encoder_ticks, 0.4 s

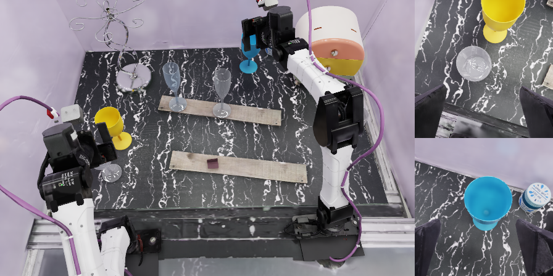R joints 13 121 109 -10 -1 -1, 606 -163 223, 90 22 -39, 25 -97 2, 91. L joints 12 42 60 -56 0 -1, 204 349 247, 76 17 -62, 22 -97 1, 90. Camera -174 47 962, 47 -1 -88, -8 -100 -3
2193,3428,3286,1934,2034,2040,91,2188,2531,2736,1408,2048,2041,90

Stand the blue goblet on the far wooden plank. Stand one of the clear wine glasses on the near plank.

2187,3446,3292,1939,2046,2056,91,2232,2530,2703,1372,2058,2062,91
